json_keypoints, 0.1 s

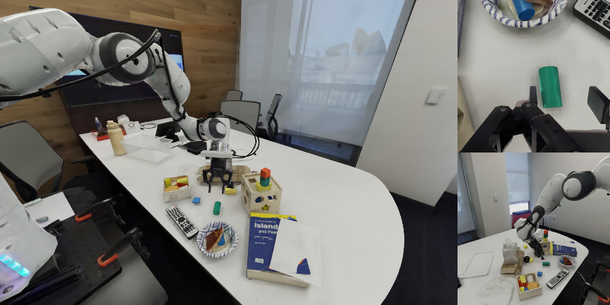R 570 -79 91, -47 -30 -83, -50 86 -2, 57. Camera 114 -529 591, 70 57 -43, 63 -77 -1
{"arm": {"points": [627.1, -43.1, 190.5, 589.6, -112.0, 91.8, 550.8, -45.1, 90.1]}}

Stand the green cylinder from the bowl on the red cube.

{"arm": {"points": [633.2, -37.0, 169.2, 598.4, -108.9, 71.6, 553.6, -45.5, 71.7]}}
